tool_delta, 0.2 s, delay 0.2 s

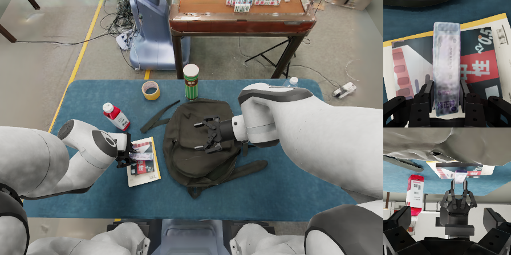R 2 676 252, -89 45 -1, 2 0 -100, 85. L -280 797 207, 30 95 0, 3 -1 -100, 29. Camera 851, -2 92 40, 100 2 0

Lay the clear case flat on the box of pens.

R500500501500500500501 L499500507500500500471
